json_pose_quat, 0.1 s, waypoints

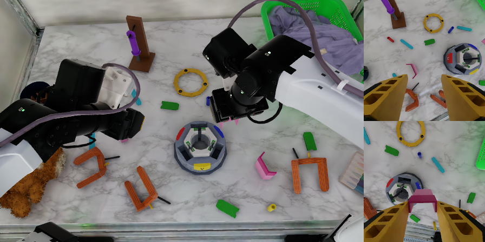R 293 -84 156, 24 7 -97, 24 -97 -1, 45. L 286 163 168, 50 -26 -82, -44 -90 1, 59. Camera -4 8 696, 45 4 -89, -1 -100 -5
{"right": {"position": [0.293, -0.084, 0.156], "rotation": [0.020, -0.985, -0.118, -0.126], "gripper": 0.045}, "left": {"position": [0.286, 0.163, 0.168], "rotation": [0.073, 0.930, -0.216, 0.288], "gripper": 0.059}}

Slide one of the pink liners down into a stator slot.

{"right": {"position": [0.305, -0.029, 0.165], "rotation": [0.003, -0.990, -0.055, -0.129], "gripper": 0.000}, "left": {"rotation": [0.072, 0.931, -0.212, 0.289]}}
